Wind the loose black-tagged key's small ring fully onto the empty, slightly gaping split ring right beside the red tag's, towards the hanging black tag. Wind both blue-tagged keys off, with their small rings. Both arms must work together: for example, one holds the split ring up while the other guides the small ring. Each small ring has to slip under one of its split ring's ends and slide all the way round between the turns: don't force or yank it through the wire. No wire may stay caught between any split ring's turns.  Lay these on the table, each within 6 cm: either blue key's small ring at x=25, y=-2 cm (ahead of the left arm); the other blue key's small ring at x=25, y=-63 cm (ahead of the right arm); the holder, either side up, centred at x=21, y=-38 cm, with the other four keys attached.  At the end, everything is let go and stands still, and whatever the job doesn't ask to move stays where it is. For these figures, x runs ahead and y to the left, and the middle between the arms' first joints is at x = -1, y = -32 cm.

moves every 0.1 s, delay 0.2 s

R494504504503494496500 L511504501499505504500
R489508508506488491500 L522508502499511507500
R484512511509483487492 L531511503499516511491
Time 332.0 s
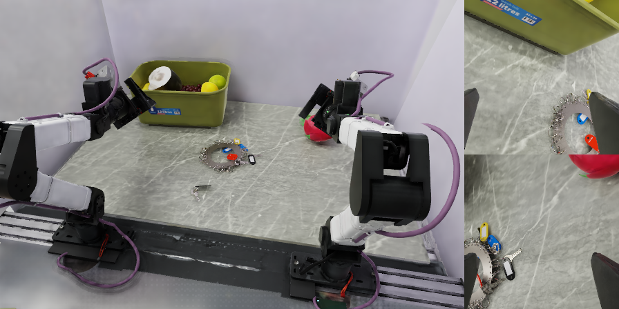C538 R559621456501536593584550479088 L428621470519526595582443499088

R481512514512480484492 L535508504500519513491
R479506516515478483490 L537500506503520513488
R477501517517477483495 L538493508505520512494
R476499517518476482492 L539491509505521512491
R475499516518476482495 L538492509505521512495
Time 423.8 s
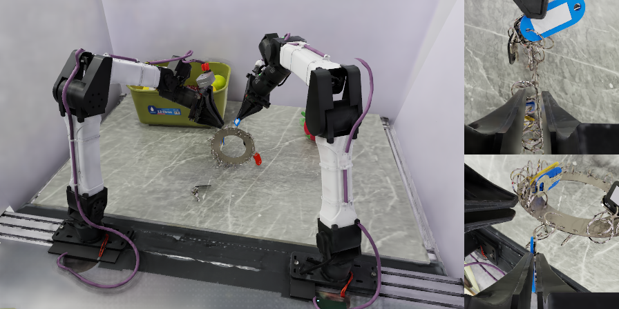C538 R501623459444580522582558499003 L490628459591534477477497403014

hold
hold
hold
hold
hold
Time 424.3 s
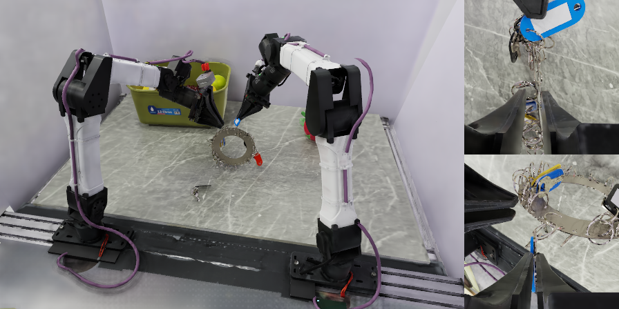C538 R501623459444580522582558500004 L490628459591534477477497403014

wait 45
R500503504499502501497 L503500499500499498500
R501506507497504502497 L506500497499498496500
R502508511496506503497 L509501496499497493500
R504511513494508503497 L511503494499497492500
R507512513494508503497 L513501494499497491500
R512511513493509503497 L514498495500497490500
R516508510493510503497 L515497493501498490500
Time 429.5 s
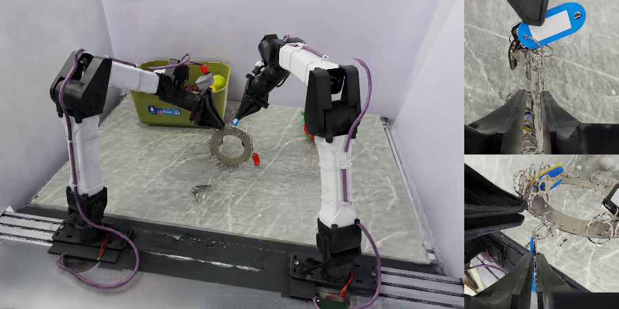C538 R500624461443579522580559496004 L491629460593530481482496402014

R517506507493510503497 L515496492501498489500
R517505501494510503497 L515496493501498489500
R518506496493509503497 L515497492501497490500
R518506490493509503497 L515498492500497490500
R519501485493509502497 L514500494500496490500
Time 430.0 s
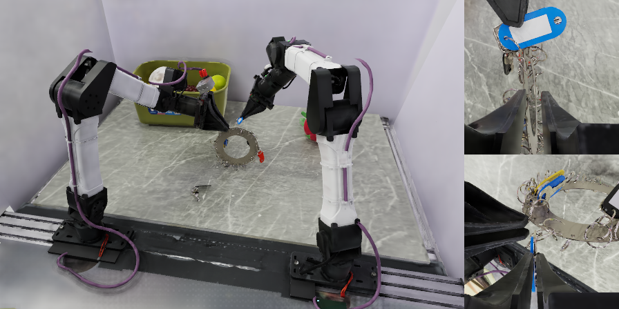C538 R504626464442578523577562486004 L495630459597521485486496401014

R518501481493509501497 L513503496500495491500
R515500481493509502497 L512506499500494492500
R512500485494508501497 L511510500499495494500
R511500487495507502497 L510513500498495495500
R510500488495507501497 L509514499498495495500
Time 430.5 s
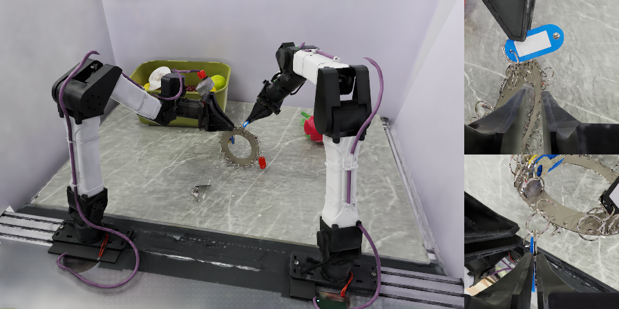C538 R509627461441577523573563475004 L498628456599510487487499401014

R511502487494507501497 L508515498498494495500
R510501487494508501497 L509516497497494495500
R510501488494508502497 L509515498497494494500
R509501489494507501497 L508513499498494495500
R508501492495505501497 L506511499498495496500
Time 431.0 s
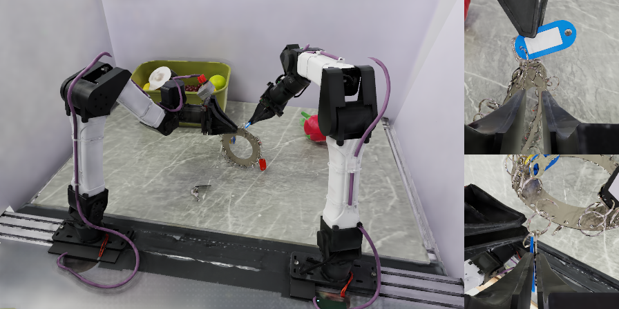C538 R511626458441577524570564469004 L501630455599503489489499401014

R507502493496504500497 L504509499498495498500
R506503493496503500497 L503509500498496499500
R506503493497503500497 L502512499498496500500
R506503493497503499497 L502513499497496500500
R506502494497502499497 L502513499497497501500
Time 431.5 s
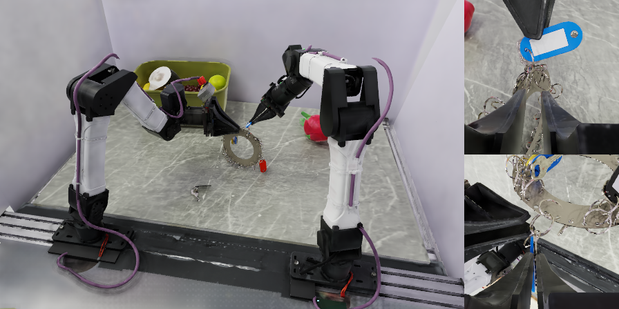C538 R511626457440576524568564465004 L502630455600499491491499400014

R504501496 L501509500
R503502497 L500503501
R502502497
R501503497
R501502497
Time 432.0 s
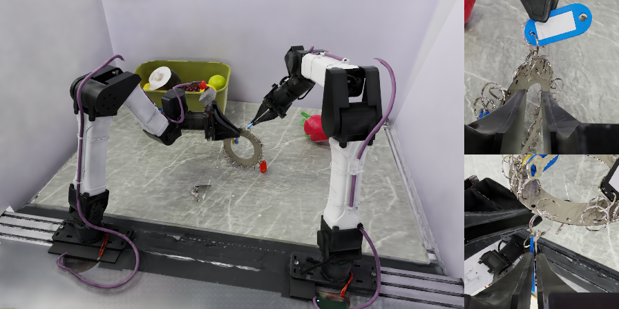C538 R512626457441577525567564463004 L503633455600500494494496400014

R501502498
R501502499
hold
hold
hold
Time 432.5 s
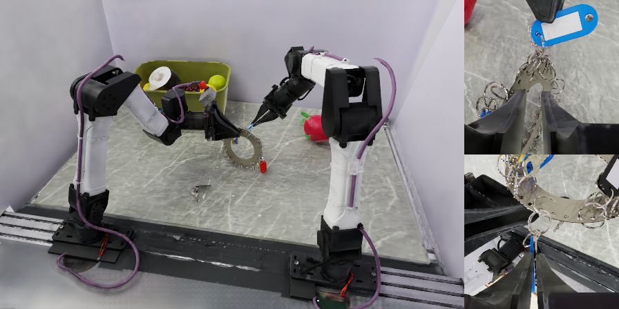C538 R513626456441577523568563462004 L503633455600500494494496400014

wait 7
R501500505501499500497 L503499501
R502501511502498500497 L505499502501499501500
R504501517503497500497 L508499502
R506502523504496500497 L510499503501498502500
R507507526504496500497 L512497504501498502500
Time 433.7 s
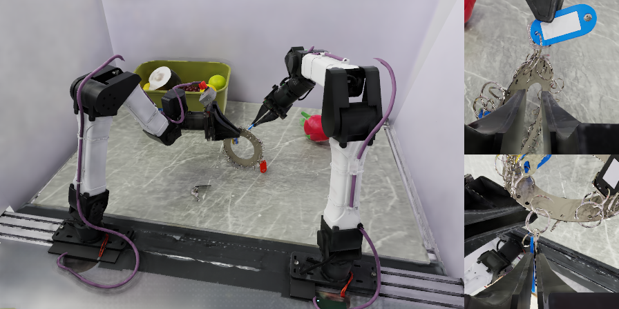C538 R513626456441578524568563462004 L503633455600501494494496400014

R507511524503495501497 L513495507502497502500
R507511522503494501497 L513493509503496501500
R507511521503494501497 L513492510504496501500
R508510517503493502497 L513492509504496501500
R509510514503493502497 L513492510504497501500
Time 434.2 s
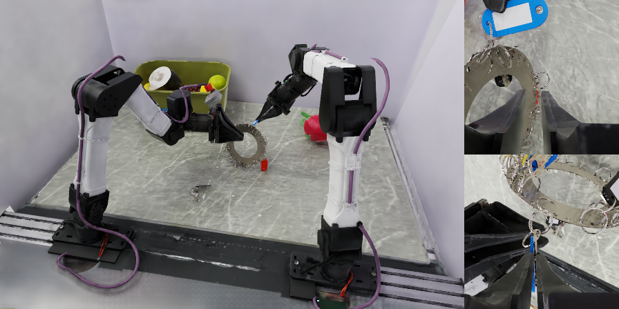C538 R517628464442577526570563466004 L506636454600504495495493400014

R510509507503493503497 L513492509504497500500
R511508503503493503497 L513492509504497500500
R510505496503492503497 L513494509503497501500
R509506490503492503497 L514495509503497501500
R506505485502492503497 L513496509503497501500
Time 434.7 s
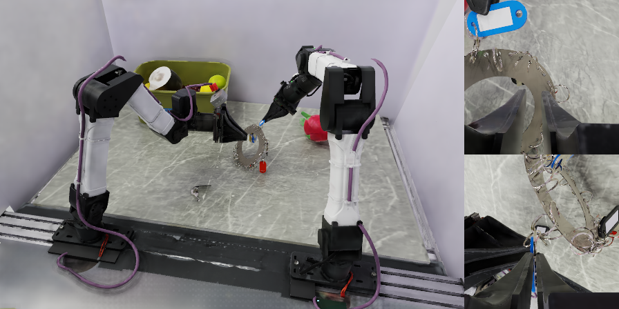C538 R522630468442577527572564472004 L509636455600507497497494400014

R503501484503493503497 L512497508503497501500
R500492488505494504497 L511498508503497501500
R498487490507494504497 L511499508503497501500
R498487493507494505497 L511498509503497501500
R498489494507494504497 L511499509502498501500
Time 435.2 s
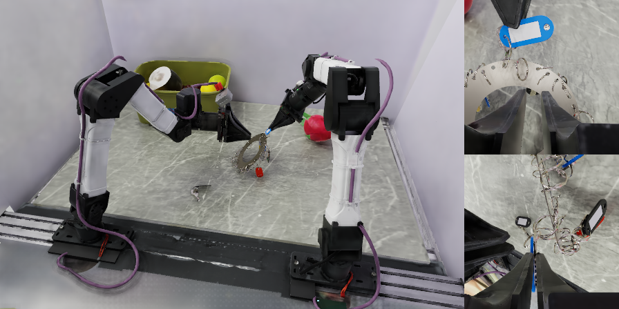C538 R526635463442578523574562474004 L511635455600509499499495400014

R497490497506495504497 L509499508502498501500
R497490498506495504497 L510500508502498501500
R497489498507495504497 L512502507502498501500
R497490498507495505497 L511501507502498501500
R497490500506496505497 L510500507
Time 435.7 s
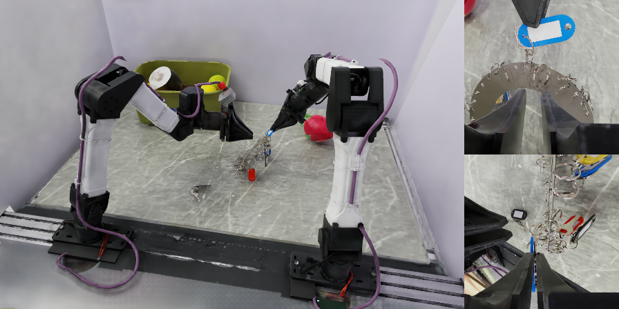C538 R527634460441578523574563478004 L513635456599510501501495400014

R496489503506496505497 L507500507
R495490504505497504497 L506499507
R495490504505497504497 L506498507
R495490504505497504497 L506498507
R495491504504497504497 L505499505
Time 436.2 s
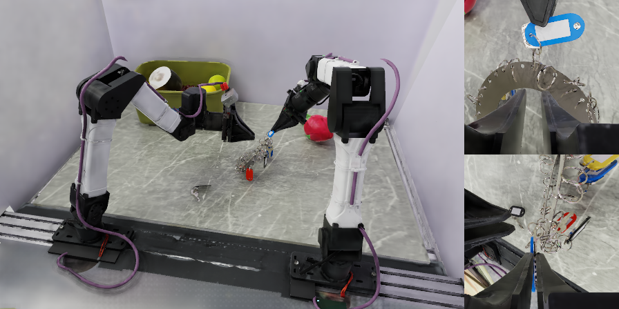C538 R528634459441577524574564480004 L514636456599511502502495400014

R496492503504498503497 L503500503
R498493503503499502497
R499495503
R500496502
R501498502
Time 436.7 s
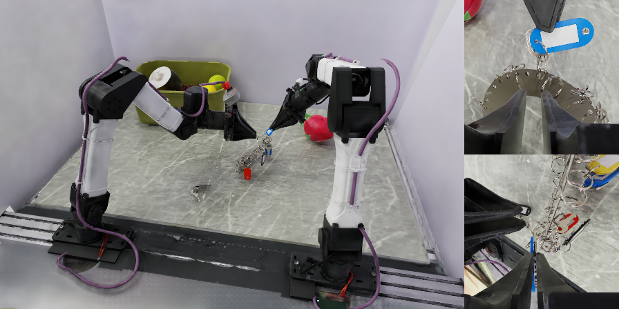C538 R526632459437574524573567484004 L516636458599511503503497400014

R501498502
hold
hold
hold
hold
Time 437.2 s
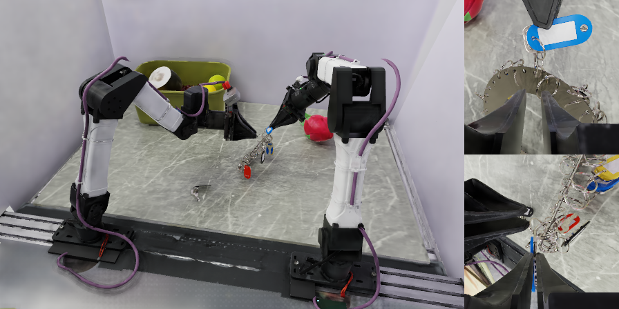C538 R526631460437573525572567485004 L516636458599511503503497400014

hold
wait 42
R500501502 L502500501500500505500
R500501503 L504500503500501510500
R501501505 L505499503500501514500
R501501507 L505499502501501517500
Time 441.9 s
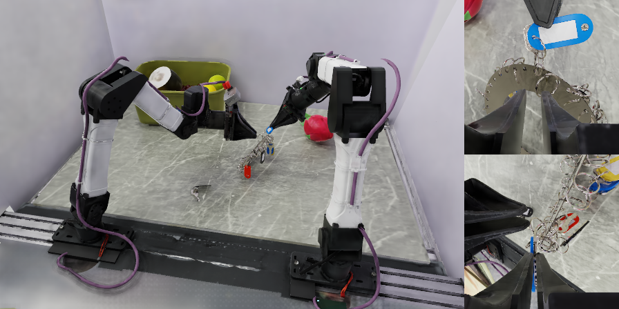C538 R526631460437574525572567484004 L516636458599513503503496400014

R501503508 L503502499500501519500
R501506508 L501501498500502520500
R501507505 L500500498500502520500
R500507503 L499501498500502520500
R500507501 L497506495499501515500
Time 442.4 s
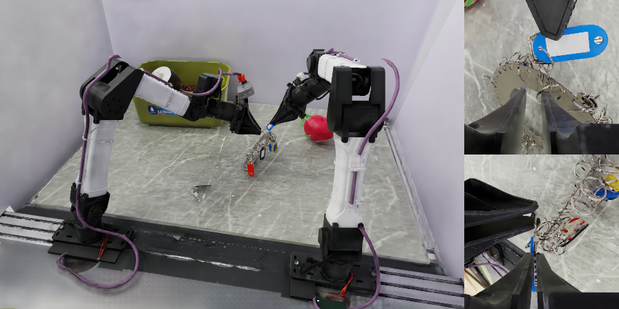C538 R527629462437573527572567485004 L520634462595530502503497400014

R500506501 L494512493498501512500
R500507501 L492519492497501509500
R500507501 L494515494498501506500
R500506501 L497509496499501503500
R500505500 L499506497
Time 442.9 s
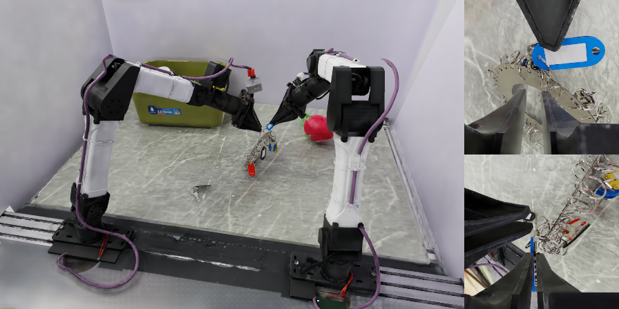C538 R527630462437573527572567485004 L520633462591542502503498400014

R500503500 L499505497
L500504497
L500503498
L500502498
L500502499
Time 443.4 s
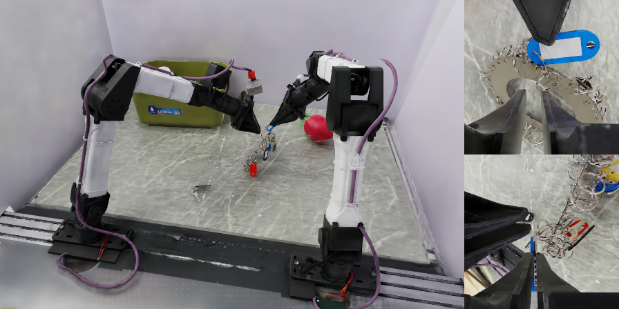C538 R527631463437574526572567484004 L520634461590544501502498400014

L499502499
L499502499
L499502499
hold
hold
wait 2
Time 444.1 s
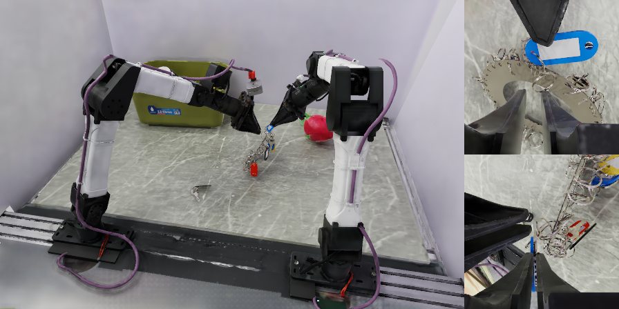C538 R527631463437574526572567484004 L520635461590544501502498400014

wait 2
L501498500
L501499505
L500499510
L502500514
L505498515
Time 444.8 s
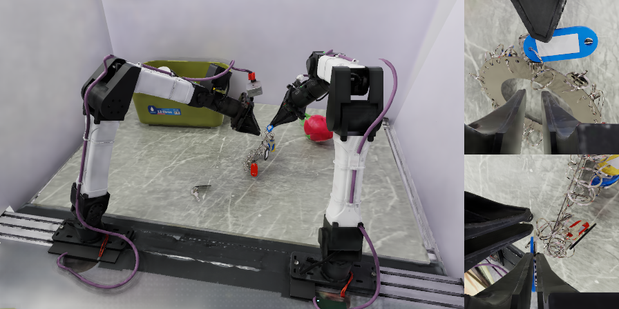C538 R527631463437574526573567484004 L520636461589545501502497400014

L508494515
L510492512
L508491507
L506492503
L505492498
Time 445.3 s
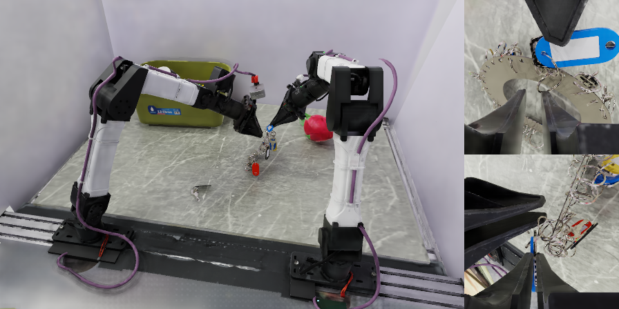C538 R527631463438574526573567484004 L522639463589546500502496400014

L504492496
L503492498
L503492495
L502492492
L502492493
L502488495
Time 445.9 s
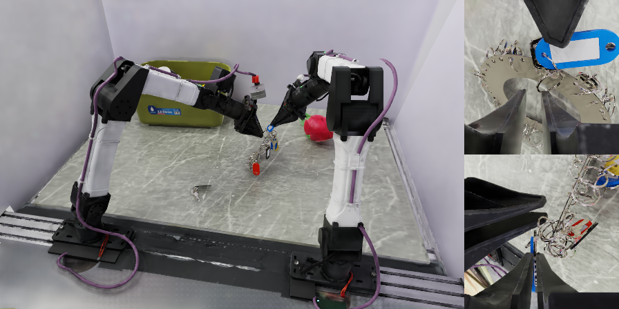C538 R527631463438574526573567484004 L522639462589545499501496400014

L502482501502498497500
L502481503503498497500
L501481503503498497500
L501481503503498497500
L501481502502498497500
L501482501502498497500
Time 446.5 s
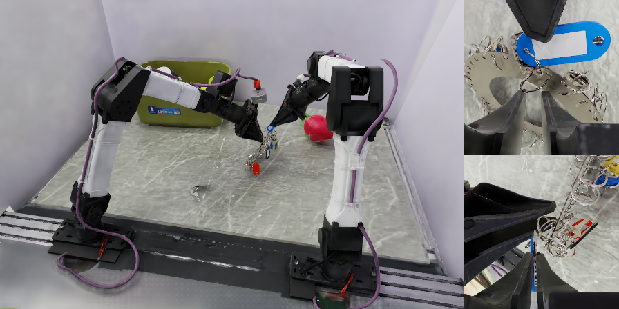C538 R527631463437574526572567484004 L522641460588547498500495400014

L501486501
L502492500
L502496499
L502498499
L502498499
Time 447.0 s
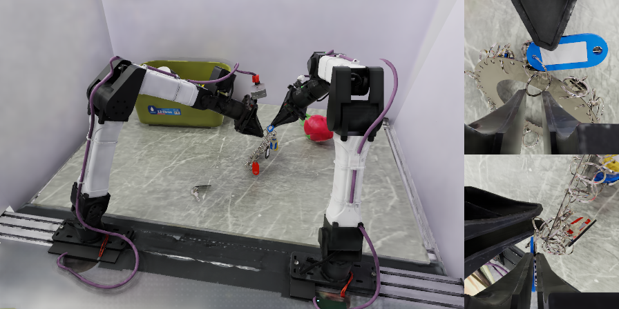C538 R527631463437574525572567484004 L522638461589545501503497400014

L502498499
L502498499
L502498499
L502499498
L502499499
L501499499
L501499499
L501499498
hold
L497504499
L495506501498500503500
L495506501498500503500
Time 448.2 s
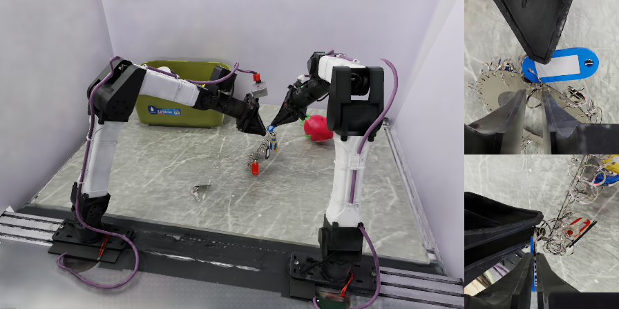C538 R528631463437574526572567484004 L524636461591542501502499400014

L495506501498500503500
L496506500498500503500
L498504500
L499502501
hold
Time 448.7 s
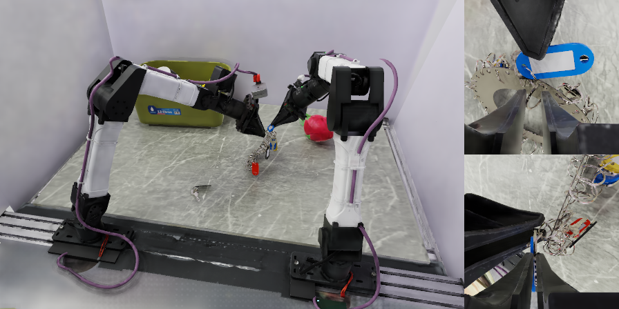C538 R528631463437574526572567484004 L523637460590544500501497400014

L501499503
L502498503
L502498503
L501500502
L500502502
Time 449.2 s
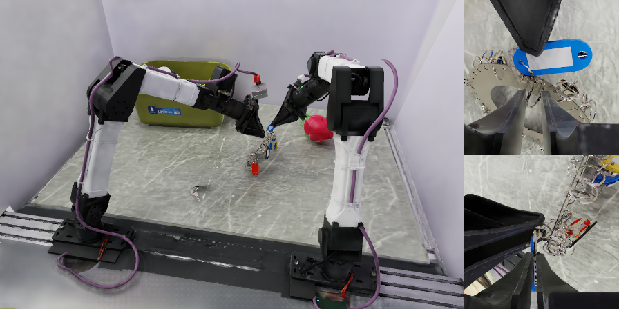C538 R528631463437574526572567484004 L523637459589545499501497400014

L500503501
L500502501
L500501498
L499500495
L497499492
L496497488
L494497486
L493496485
L492493488
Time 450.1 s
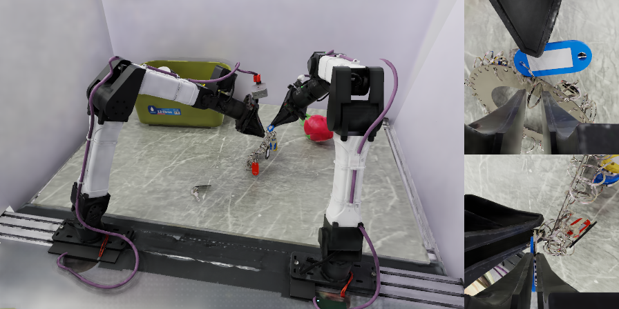C538 R528631463437574526572567484004 L523637459589545499501497400014

L491493491
L491493497
L491495501
L494497505
L495499508
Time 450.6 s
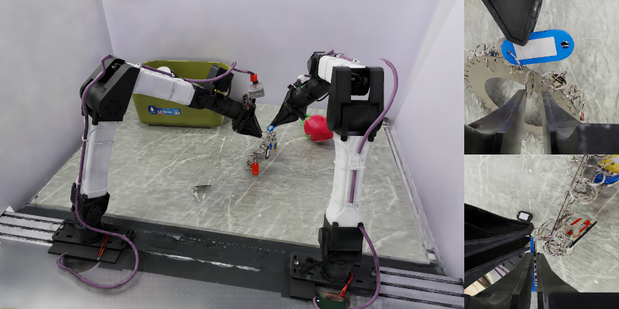C538 R528631463437574526572567484004 L521635457589545499501497400014

L496499511
L498499512
L499502509
L501510505
L503517503497500502500
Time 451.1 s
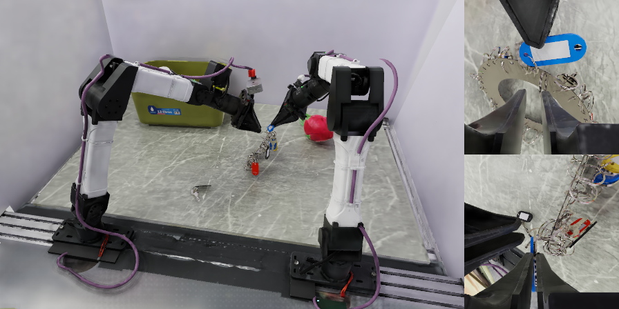C538 R528631463437574526572567484004 L520632460590543501501499400014

L505519503497500503500
L504516503497500502500
L503512502
L501509500
L501509500
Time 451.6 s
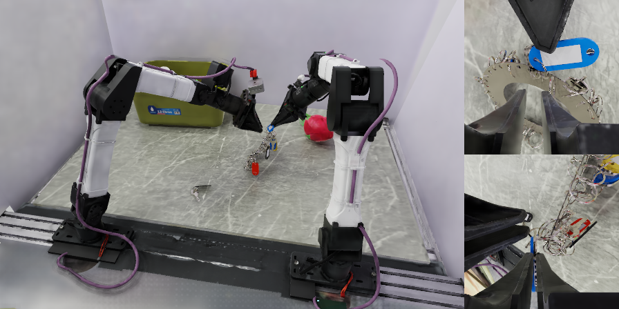C538 R528631463437574526572567484004 L521633462590543500501499400014

L501509500
L501508500
L501508499
L501505499
L501502499
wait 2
